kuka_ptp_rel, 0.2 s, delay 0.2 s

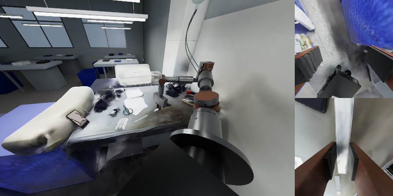R joints -21 3 17 -109 89 86 134, 476 -569 48, 0 0 -100, -99 17 0, 18. L joints -114 -106 74 -120 23 121 -25, 575 451 -23, 27 0 -96, 61 -78 17, 72. Torso joints 441. Base. Head -46 34. Camera 127 -52 593, 58 -58 -57, -71 -71 1

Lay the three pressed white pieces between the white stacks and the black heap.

R: PTP_REL {A1 -0.04, A2 0.01, A3 0.10, A4 0.64, A5 0.13, A6 -0.01, A7 -2.32}
R: GRIP(12.3)
